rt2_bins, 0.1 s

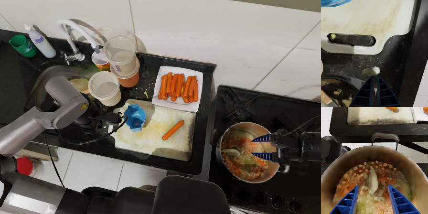R 311 -295 269, 0 64 -76, 100 0 0, 43. L 292 332 236, -2 -6 -100, -99 -12 2, 5. Camera 117 40 1026, 36 7 -93, 18 -98 0

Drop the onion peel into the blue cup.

0 128 128 128 128 128 128 145 131 111 141 129 129 136 255
